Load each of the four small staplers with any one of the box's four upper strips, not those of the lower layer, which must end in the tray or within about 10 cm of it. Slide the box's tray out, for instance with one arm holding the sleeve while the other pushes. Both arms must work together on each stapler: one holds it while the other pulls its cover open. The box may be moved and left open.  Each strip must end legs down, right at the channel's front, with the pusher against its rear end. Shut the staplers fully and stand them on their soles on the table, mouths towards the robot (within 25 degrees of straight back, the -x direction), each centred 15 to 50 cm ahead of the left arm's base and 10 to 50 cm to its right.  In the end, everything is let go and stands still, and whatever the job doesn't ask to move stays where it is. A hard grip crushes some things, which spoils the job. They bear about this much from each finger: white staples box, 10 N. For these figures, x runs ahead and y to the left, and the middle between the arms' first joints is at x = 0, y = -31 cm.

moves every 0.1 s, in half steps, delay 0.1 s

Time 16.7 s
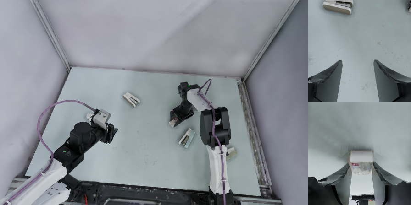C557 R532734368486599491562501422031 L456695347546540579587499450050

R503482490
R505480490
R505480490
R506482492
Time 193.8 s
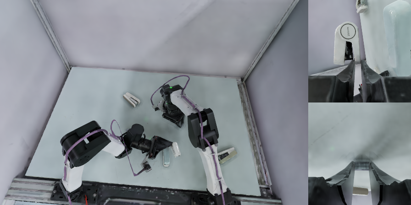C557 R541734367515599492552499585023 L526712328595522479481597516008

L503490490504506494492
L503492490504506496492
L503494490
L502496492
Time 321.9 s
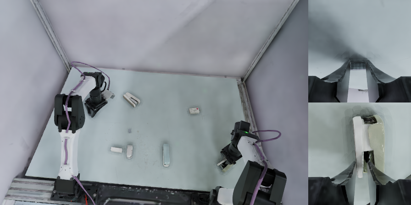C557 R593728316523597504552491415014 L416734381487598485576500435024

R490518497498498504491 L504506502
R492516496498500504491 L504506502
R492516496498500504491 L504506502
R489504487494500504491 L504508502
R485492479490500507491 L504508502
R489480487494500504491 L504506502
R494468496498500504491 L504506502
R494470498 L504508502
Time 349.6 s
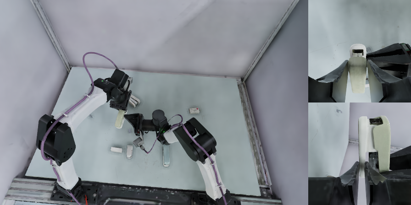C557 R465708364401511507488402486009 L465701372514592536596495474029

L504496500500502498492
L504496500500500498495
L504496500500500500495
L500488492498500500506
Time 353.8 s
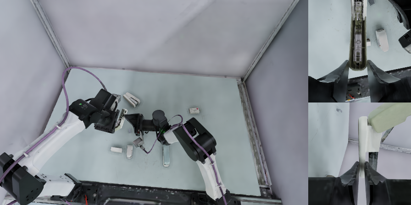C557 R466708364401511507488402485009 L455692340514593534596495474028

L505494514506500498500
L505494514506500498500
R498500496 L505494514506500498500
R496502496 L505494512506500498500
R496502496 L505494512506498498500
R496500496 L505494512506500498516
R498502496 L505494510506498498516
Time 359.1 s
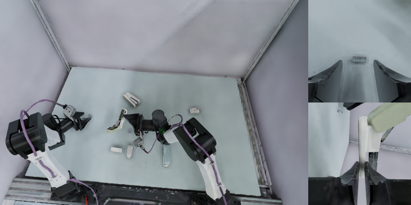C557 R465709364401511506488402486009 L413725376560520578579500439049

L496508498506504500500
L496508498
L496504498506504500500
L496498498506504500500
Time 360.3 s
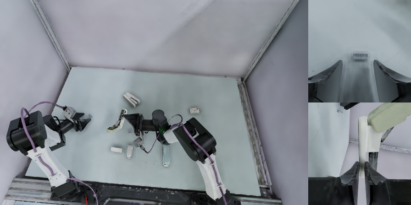C557 R465708364401511506488402486009 L412727376561518577578501438049

hold
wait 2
L502508502
L504512504500500502500
L506514504
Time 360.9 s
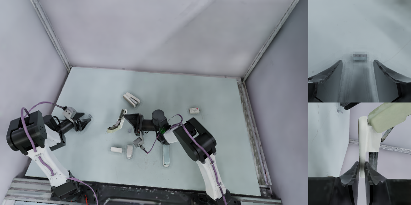C557 R465708364401511506488402486009 L412727376562518577578501437049

L506514504
L508510508500502502500
L511510509
L513508511500504502500
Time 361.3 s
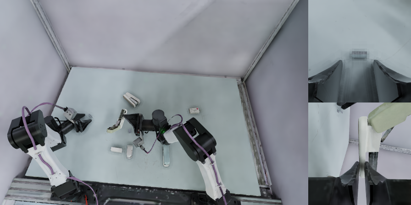C557 R465708364401511506488402486009 L412729376562518577578501437049

L515508511
L517508511
L519508509498504500500
L516508505
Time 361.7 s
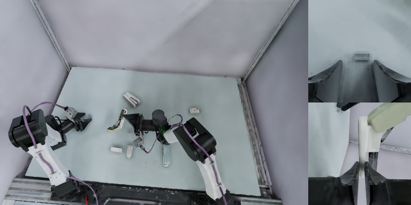C557 R465708364401511506488402486009 L413729378563517576577502436049

L514508503
L512508501
L512508501
L512508499
L512508499
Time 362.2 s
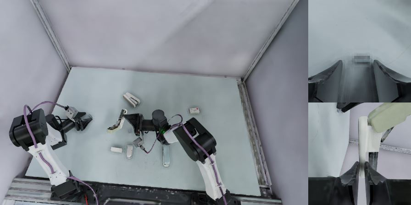C557 R465708364401511506488402486009 L413729378563517576576503435049

L506508500
L502508498
L498508498
L500508498
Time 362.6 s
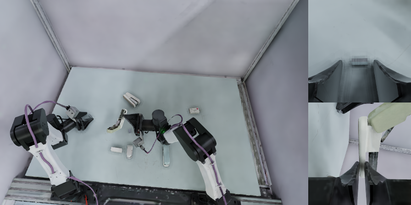C557 R465708364401511506488402486009 L415729379564517575576503435049

L498508498
L500508498
L500508498
L500508498
L500508498
L500508498
L500508496
L502506496
L504506496
L504506498
L504506498
L504506496498500500460
L504506496496500500460
L500506498498498502461
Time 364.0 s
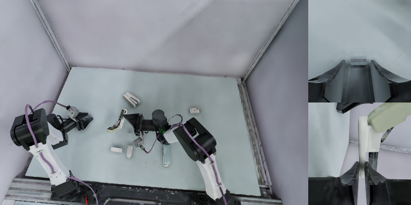C557 R465708364401511506488402486009 L415730378565517574575501434031

L494506498500496502477
L494504498500496502477
L494504498500496502477
L496500496496496500490
L496494494494496500490
L496482496496496502490
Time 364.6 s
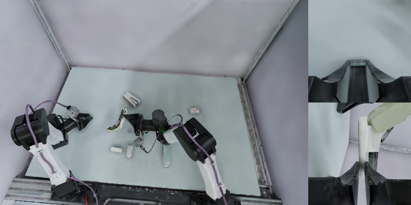C557 R465708364401511506488402486009 L416730378565517574575501434024

L494468498500496502490
L494470498
L496472498
L498472498508502502490
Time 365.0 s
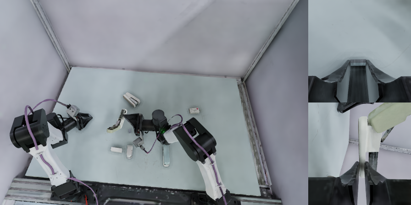C557 R465708364401511506488402486009 L415730378563521575577498436024

L498472498508502502490
L498472498508502502490
L498472498510502501490
L500472498510504501490
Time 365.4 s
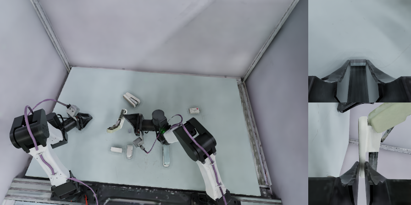C557 R465708364401511506488402486009 L415730378562521575577497437024

L500472502512504503490
L500474506512504503490
L500478504510504501490
L500486502508504502490
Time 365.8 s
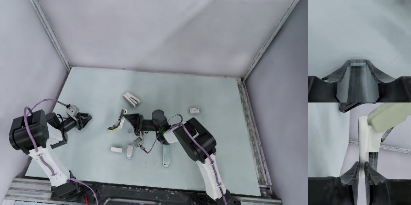C557 R465708364401511506488402486009 L415728378562521575577499437024

L502490502506504500490
L500494502
L498496502
hold
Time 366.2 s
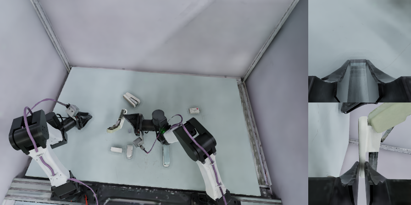C557 R465708364401511506488402486009 L416726378564518575576501435024

hold
L496502500
L498504500
L498504500
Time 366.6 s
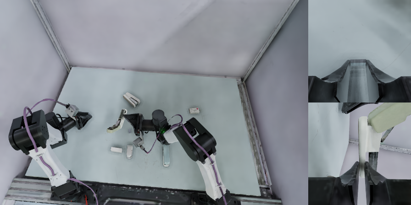C557 R465708364401511506488402486009 L416726378564518575576502435024

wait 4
L502498498490498495490
L504492494481496491490
L508486492471492484490
L510476493467488480490
L514476495459482476490
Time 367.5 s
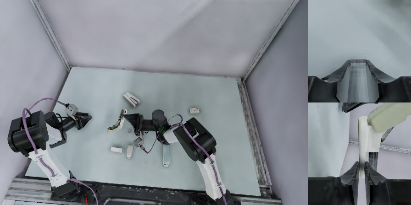C557 R465708364401511506488402486009 L416725377564520574576493436024

L522484495453480475490
L528484497448480473490
L532482496448480473490
L532480498451480475490
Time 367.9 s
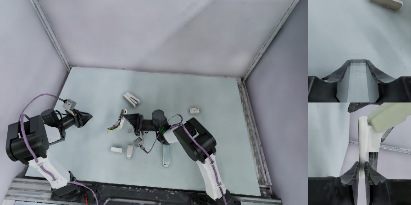C557 R465708364401511506488402486009 L418721376561527574579473445024

L532480496451478475490
L534478494449478475490
L534474494449478477490
L532470494447476477490
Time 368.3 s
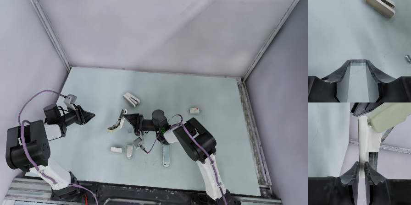C557 R465708364401511506488402486009 L423717375559535573578453459024

L532468492445474477490
L533466488443472477490
L533466484441472479490
L535464482441470481490
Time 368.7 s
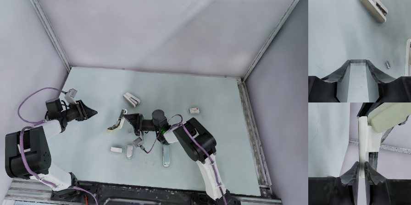C557 R465708364401511506488402486009 L427711375557544569575437479024

L535462482441470481490
L535460480441468483490
L535456478441468485490
L533454478441466487490
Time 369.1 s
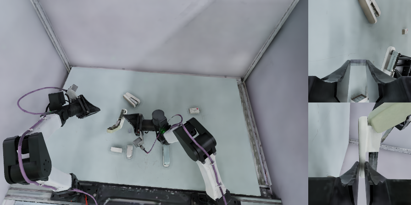C557 R465708364401511506488402486009 L432705374554555564569428504024

L533450476441466489490
L533450474442464493490
L535450472442464495490
L534454470444462497490
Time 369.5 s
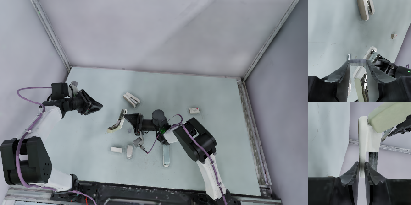C557 R465708364401511506488402486009 L437696373549566556562428531024

L532456468444460499490
L530466468442460503490
L530472470442458505490
L531486472442458509490
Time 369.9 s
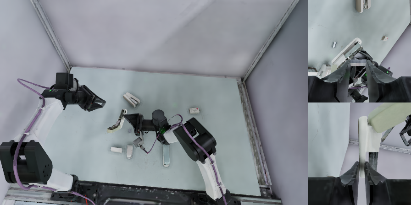C557 R465708364401511506488402486009 L443686371543576549553435554024

L528502470441456511490
L526518471443452515490
L525524475445450519490
L527542477451450523490
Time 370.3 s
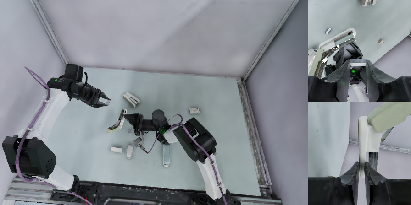C557 R465708364401511506488402486009 L449683370534586537542450576024

L529554480455450524490
L527566483461458526490
L523564487469466526490
L518554493479474523490
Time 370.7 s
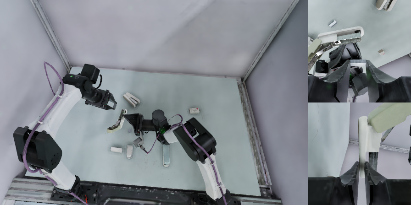C557 R465708364401511506488402486009 L455689367523594524529469591024

L506536494487482521490
L502530494491488517490
L500528494493494514490
L502532494493498514490
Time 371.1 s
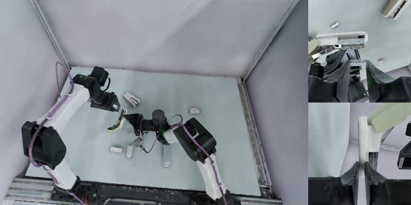C557 R465708364401511506488402486009 L458693367516596521523476594024

L504536494493500514490
L504534494495500512490
L502534494495500512490
L497538490495502512490
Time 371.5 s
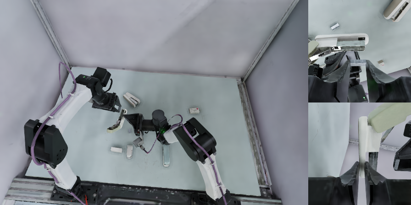C557 R465708364401511506488402486009 L459695368515597520522477595024

L497542488493502512490
L497542486491502513490
L497534488493502512490
L497530488493502512490
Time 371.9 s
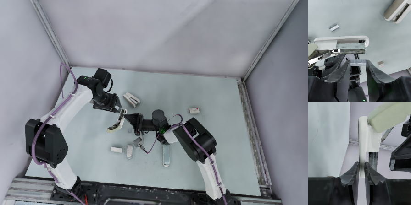C557 R465708364401511506488402486009 L459697368515597519522478595024

L495528486495502512490
L495526486495502512490
L495526486495502512490
L495522488495502510490
